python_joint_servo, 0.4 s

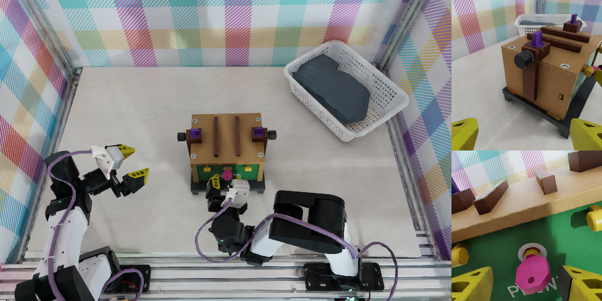R joints 77 114 35 72 74 24, 238 0 124, 100 3 -3, 2 -96 -28, 48. L joints 18 54 23 -1 68 31, 260 228 191, 59 -78 -20, -80 -60 0, 69. Camera -159 -6 967, 50 1 -87, -1 -100 -1
right.servo_j([1.340, 1.998, 0.612, 1.262, 1.300, 0.423])
right.gripper.move(0.048)
left.servo_j([0.320, 0.946, 0.398, -0.011, 1.190, 0.539])
left.gripper.move(0.069)

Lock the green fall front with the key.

right.servo_j([1.405, 1.838, 0.531, 0.983, 1.326, 0.457])
right.gripper.move(0.070)
